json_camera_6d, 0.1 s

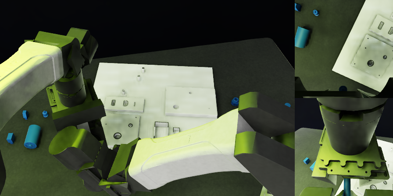R -143 97 710, -36 -41 84, 92 -29 25, 11. L -152 76 727, -8 49 87, 93 -28 24, 51. Camera 717, 0 -66 -75
{"right": {"position": [-0.143, 0.097, 0.710], "rotation": [-0.142, -0.864, -0.484, 0.923, -0.292, 0.251], "gripper": 0.011}, "left": {"position": [-0.152, 0.076, 0.727], "rotation": [-0.356, -0.827, 0.436, 0.931, -0.276, 0.238], "gripper": 0.051}}

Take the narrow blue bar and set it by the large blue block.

{"right": {"position": [-0.143, 0.097, 0.710], "rotation": [-0.142, -0.864, -0.484, 0.923, -0.292, 0.251], "gripper": 0.000}, "left": {"position": [-0.152, 0.074, 0.724], "rotation": [-0.362, -0.826, 0.432, 0.930, -0.287, 0.231], "gripper": 0.052}}
